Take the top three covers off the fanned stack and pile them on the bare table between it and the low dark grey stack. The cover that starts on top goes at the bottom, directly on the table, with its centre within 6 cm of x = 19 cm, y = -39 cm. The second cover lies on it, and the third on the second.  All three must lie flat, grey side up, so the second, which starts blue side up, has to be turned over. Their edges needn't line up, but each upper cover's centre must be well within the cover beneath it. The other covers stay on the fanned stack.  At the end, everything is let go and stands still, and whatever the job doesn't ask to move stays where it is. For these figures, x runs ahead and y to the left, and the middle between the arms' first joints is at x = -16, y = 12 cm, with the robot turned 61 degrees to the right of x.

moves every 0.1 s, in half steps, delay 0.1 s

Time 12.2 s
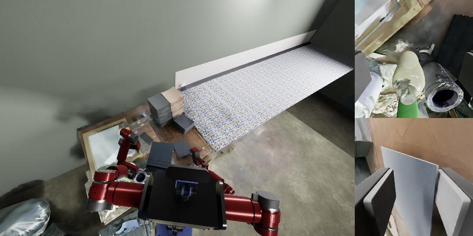C551 R545835410468562572521578441034e596764303 L415782382503600500599497490078e407760336

R479436468507482507517e581520482
R466422481513474513517
R463420495517472510517
R458422504515474511514
R452422507515474513517
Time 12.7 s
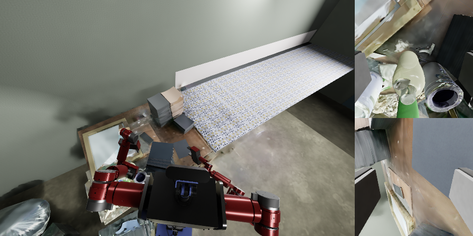C551 R536815405448551569524586455063e613766303 L415782382503600500599497490078e407760336

R449422509517472512514
R449424509517474510500
R449422509517474510500
R446422503515474513500
R446424503515474511500
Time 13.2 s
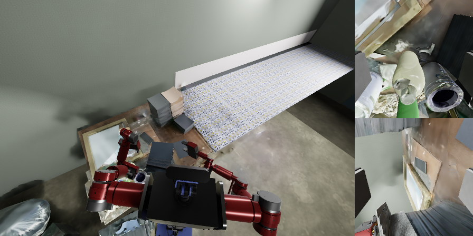C551 R521794406426533558521594474078e618759314 L415782382503600500599497490078e407760336

R447424495515474511500
R447422489517474512500
R456434482515476511500
R466444477511480509500
R483470488506490503500
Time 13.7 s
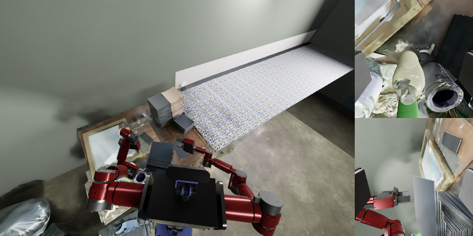C551 R507774402410516541514599493078e616751323 L415782382503600500599497490078e407760336

R498494498
hold
hold
hold
R509508505498504498500
R515516509496506498500
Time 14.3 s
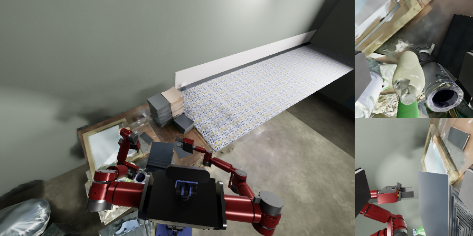C551 R507772401410515540514599494078e617750324 L415782382503600500599497490078e407760336

R517518508496506498500
R519520510498506496500
R513512507
R513514507498504498500
R517520506496506496500
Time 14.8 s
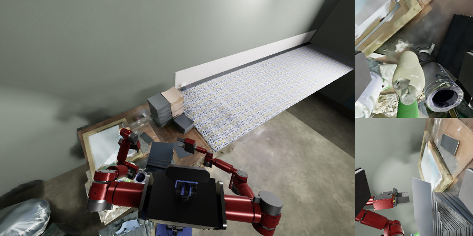C551 R511776404412518544516598491078e618751323 L415782382503600500599497490078e407760336

R519520506498506496500
R519520506498506496500
R519520506496506496500
R519520506496506496500
R519520506498506496500
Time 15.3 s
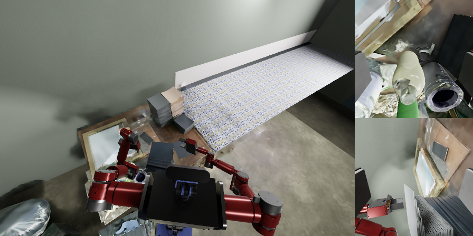C551 R516782406416524549519597486078e620752321 L415782382503600500599497490078e407760336

R510512503
R510514503498504498500
R515520505498506496500
R516522502498506496500
R516522502496506496500
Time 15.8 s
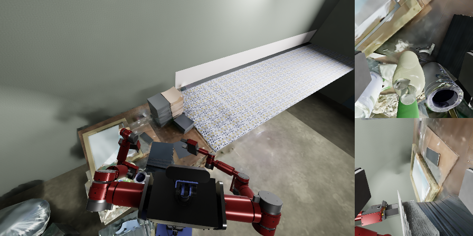C551 R520787407419527552521596484078e621754320 L415782382503600500599497490078e407760336

R516522502496506496500
R518520502498506496500
R518522504498506496500
R510514503
R508514501498504498500
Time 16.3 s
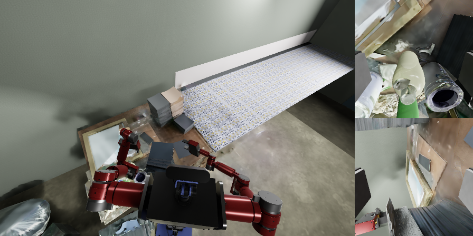C551 R524792408423531556523595480078e622756317 L415782382503600500599497490078e407760336

R512520501498506496500
R514522499498506496500
R514524501496506498500
R514524501496506498500
R514522501498506496500
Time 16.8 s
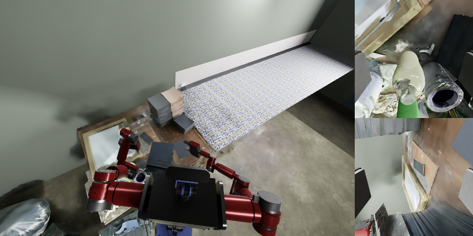C551 R528798408427534559525594476078e621758315 L415782382503600500599497490078e407760336

R514524501498506496500
R508514499
R508514499498504498500
R512522501496506496500
R510526499496506496500
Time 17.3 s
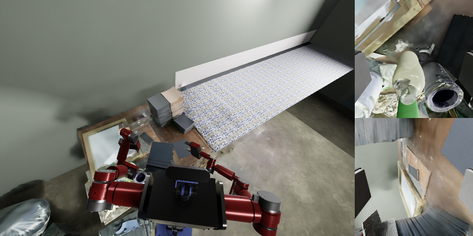C551 R531803409431538562526592472078e620760312 L415782382503600500599497490078e407760336

R512526499498506496500
R512524497498506496500
R510524499496506496500
R510524499496506496500
R506514499
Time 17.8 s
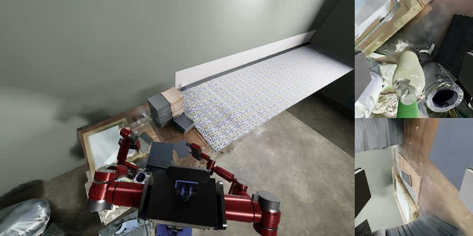C551 R535810409437543564528590467078e618762310 L415782382503600500599497490078e407760336

R504516498498504498500
R508524499498506498500
R508526497498506498500
R508526497496506496500
R506526497496506496500
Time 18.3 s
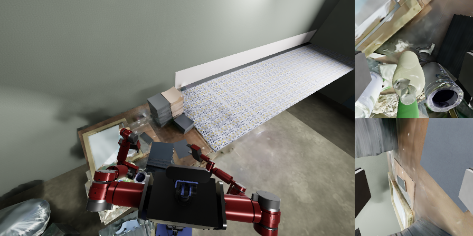C551 R537816409441546567528589464078e615764307 L415782382503600500599497490078e407760336

R508526497498506496500
R506526497498506498500
R502516498
R500516498498504498500
R502522498496504496500
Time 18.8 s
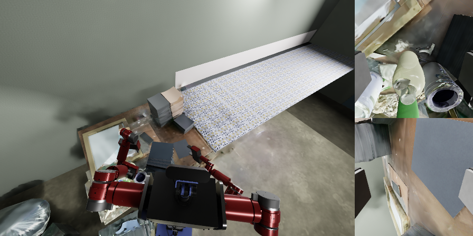C551 R539822409446549569529587460078e609766304 L415782382503600500599497490078e407760336

R498520496496504498500
R502518500498504498500
R500518498498504498500
R500514498
R498512498498504498500
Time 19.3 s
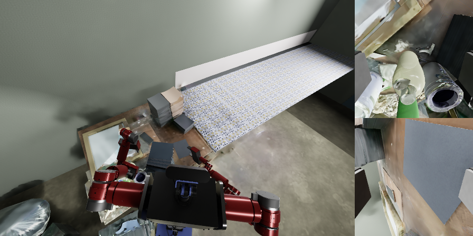C551 R540827408450552569530586457078e604766302 L415782382503600500599497490078e407760336

R500514498
R496510498
R500510500498502500500
R500508500498504498500
R498508498
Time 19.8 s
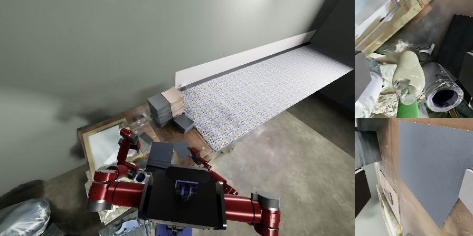C551 R540830408452554570530584455078e600766302 L415782382503600500599497490078e407760336

R498508498
R500506500
R500504500500502498500
hold
R496504498
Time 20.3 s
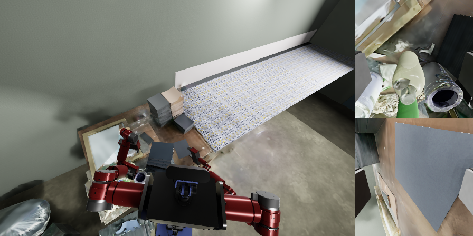C551 R540832408454554570530584455078e597766301 L415782382503600500599497490078e407760336

R500506498
R498504500498502500500
R498504500
R498502500
R500504500
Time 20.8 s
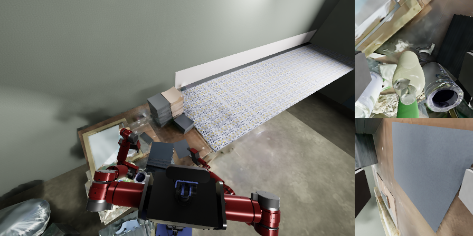C551 R540833408455555570530584454078e595765301 L415782382503600500599497490078e407760336

R498504500
R498504500500502498500
R498504500
R496502498
R498502500
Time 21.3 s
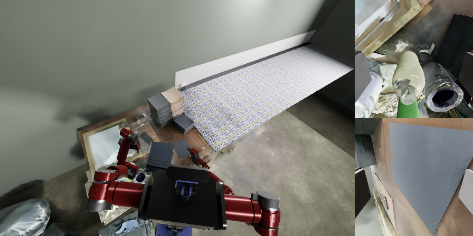C551 R540835408456555570530583453078e592765301 L415782382503600500599497490078e407760336

hold
hold
hold
hold
R500502500
R500504500
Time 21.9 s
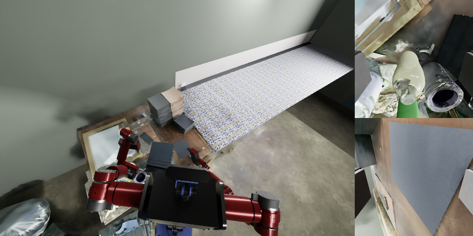C551 R540835408456555570530583453078e592765301 L415782382503600500599497490078e407760336

R500504500
R500504500
hold
hold
R500500500
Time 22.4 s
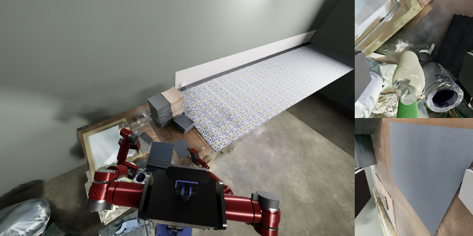C551 R540835408456555571530583454078e591765301 L415782382503600500599497490078e407760336

hold
hold
hold
hold
hold
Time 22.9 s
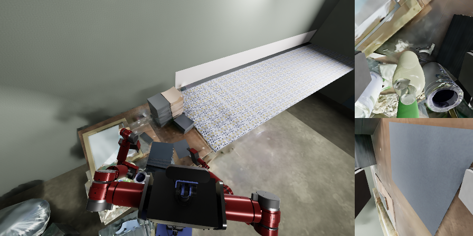C551 R540835408456555570530583453078e591765301 L415782382503600500599497490078e407760336

hold
hold
R500502500
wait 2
R500502498
hold
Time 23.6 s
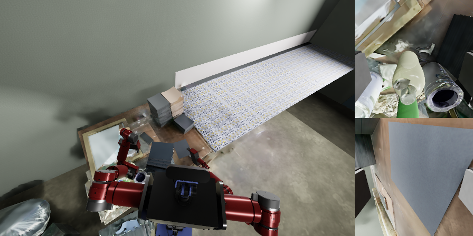C551 R540835408456555570530583453078e591764301 L415782382503600500599497490078e407760336

hold
hold
hold
R500500500
R500498500
hold
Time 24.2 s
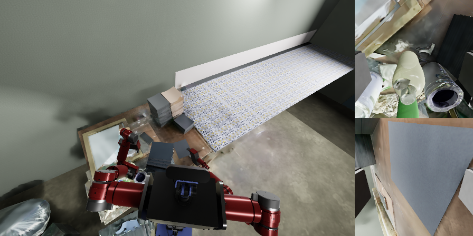C551 R540835408456555570530583453078e591765301 L415782382503600500599497490078e407760336

hold
hold
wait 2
R498500502
R496500504
R496498502
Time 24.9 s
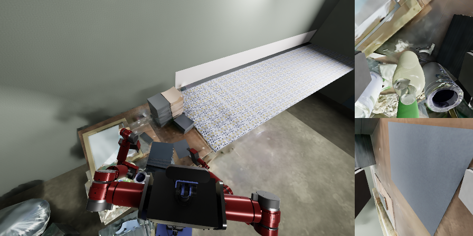C551 R540835408456556570530583453078e591764301 L415782382503600500599497490078e407760336

R498500502
R498502504
R496500504
R500500500
R500500500
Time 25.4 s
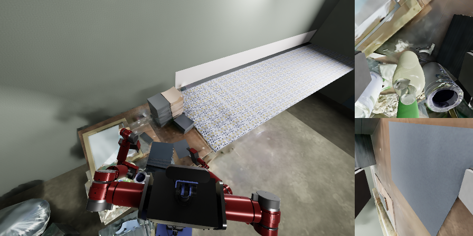C551 R539835409456555570530583453078e590764302 L415782382503600500599497490078e407760336

hold
R500498500
hold
hold
hold
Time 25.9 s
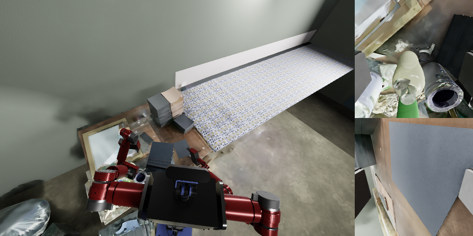C551 R539835409456555570530583453078e591764302 L415782382503600500599497490078e407760336

hold
hold
hold
hold
hold
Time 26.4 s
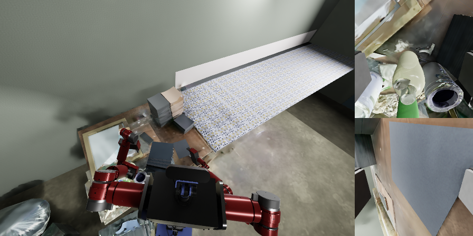C551 R539835409456555570530583453078e591764302 L415782382503600500599497490078e407760336

R498500500
hold
R498498502
R498500504
R496500504
R494498505
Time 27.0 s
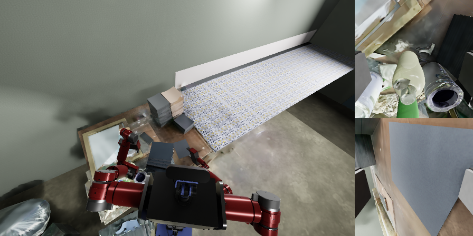C551 R539835409456556570530583453078e590763303 L415782382503600500599497490078e407760336

R494498503
R496498502
R496500504
R496500504
R494500505
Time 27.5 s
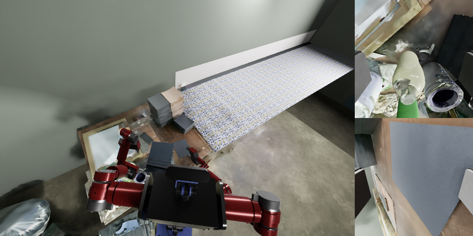C551 R538835410456555570530583453078e589763304 L415782382503600500599497490078e407760336

R494500503
R500500500
R500500500
hold
hold
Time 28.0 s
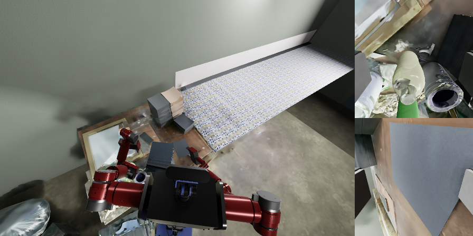C551 R538835411456555570530583453078e588762304 L415782382503600500599497490078e407760336

hold
hold
hold
R503472488502496502500
R506444473504494504500
R478426458507480507500e625530482
